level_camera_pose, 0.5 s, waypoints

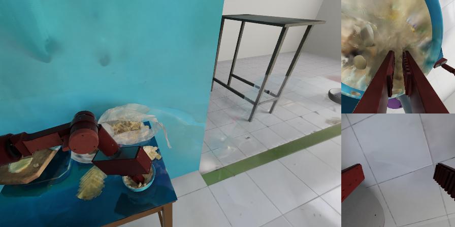R 379 994 53, -3 97 23, 100 3 1, 92. L -113 522 335, 34 94 7, 93 -32 -20, 9. Base. Camera 567, 0 57 82, 100 1 0
R595748263497597523600503501092 L472630334534594507593468480009 B500500500

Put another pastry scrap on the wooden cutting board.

R595748263497597524600503501092 L469620336533594506593469480005
